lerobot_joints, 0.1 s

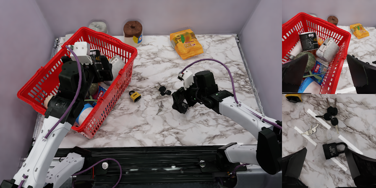R joints 21 73 41 -14 -17 -12, 282 -142 89, 50 51 -70, 67 -74 -7, 103. L joints -20 51 59 -19 -10 -12, 312 217 325, 97 -16 -21, -12 -98 15, 104. Camera -162 56 938, 49 -1 -87, -2 -100 0
{"right_j1.pos": 21.5, "right_j2.pos": 72.8, "right_j3.pos": 41.1, "right_j4.pos": -14.4, "right_j5.pos": -16.8, "right_j6.pos": -12.1, "right_grip.pos": 99, "left_j1.pos": -20.1, "left_j2.pos": 51.4, "left_j3.pos": 58.5, "left_j4.pos": -18.9, "left_j5.pos": -10.5, "left_j6.pos": -11.9, "left_grip.pos": 100}

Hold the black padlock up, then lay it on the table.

{"right_j1.pos": 32.8, "right_j2.pos": 76.6, "right_j3.pos": 45.8, "right_j4.pos": -17.2, "right_j5.pos": 5.8, "right_j6.pos": 12.7, "right_grip.pos": 100, "left_j1.pos": -28.6, "left_j2.pos": 50.0, "left_j3.pos": 52.5, "left_j4.pos": -4.0, "left_j5.pos": -11.2, "left_j6.pos": -3.1, "left_grip.pos": 100}
